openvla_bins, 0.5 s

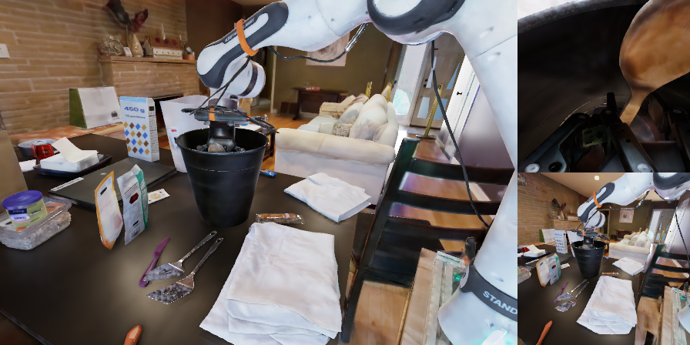R -113 16 720, -5 100 -3, -100 -5 -2, 38. Camera 487, 4 -92 -40

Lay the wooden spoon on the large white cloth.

129 128 127 128 128 128 0
